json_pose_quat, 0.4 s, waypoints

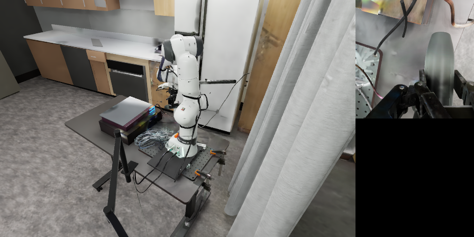R 267 335 118, -22 1 -98, 94 27 -21, 41. Camera -800 -475 956, 67 47 -58, 57 -82 0
{"arm": {"position": [0.267, 0.335, 0.118], "rotation": [0.089, -0.601, -0.791, 0.064], "gripper": 0.041}}

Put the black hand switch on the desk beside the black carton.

{"arm": {"position": [0.256, 0.322, 0.068], "rotation": [0.092, -0.654, -0.749, 0.063], "gripper": 0.001}}
